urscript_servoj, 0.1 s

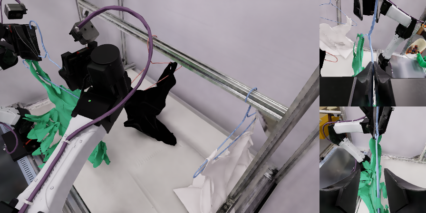R joints 25 72 90 -2 -78 15, 168 -43 507, -24 97 7, 97 24 -2, 44. L joints -4 47 57 38 74 -59, 138 128 480, 13 -97 19, -97 -9 21, 3. Camera 16 -552 820, 52 52 -68, 73 -68 4
servoj([0.4435, 1.2635, 1.5684, -0.0424, -1.3600, 0.2690]) # right
rq_move(127) # right
servoj([-0.0640, 0.8210, 0.9947, 0.6652, 1.2969, -1.0266]) # left
rq_move(245) # left

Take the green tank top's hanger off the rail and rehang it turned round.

servoj([0.5188, 1.2880, 1.5171, 0.1643, -1.2706, 0.3917]) # right
rq_move(255) # left
